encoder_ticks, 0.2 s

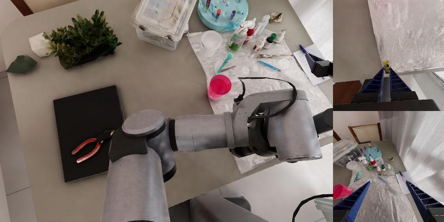R joints -10 -7 -8 -138 -15 87 -93, 437 -221 200, 80 12 -58, 14 -99 -1, 103. L joints -51 15 -61 -107 47 105 -13, 207 -33 47, -1 -1 -100, 27 -96 1, 17. Camera 148 197 708, 26 0 -97, 0 -100 0
1930,1974,1961,476,1880,3035,987,103,1465,2218,1350,836,2585,3239,1895,17

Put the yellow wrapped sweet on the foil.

1930,1974,1961,476,1880,3035,987,103,1435,2199,1303,907,2585,3178,1896,10
